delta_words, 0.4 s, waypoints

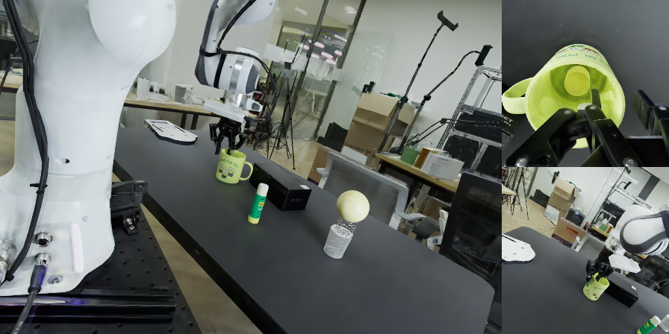R -13 318 990, 0 100 0, -93 0 36, 35. Camera 398, 9 32 94, 96 -26 0

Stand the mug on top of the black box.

R up 2 near 2 tipaway 0 open 1
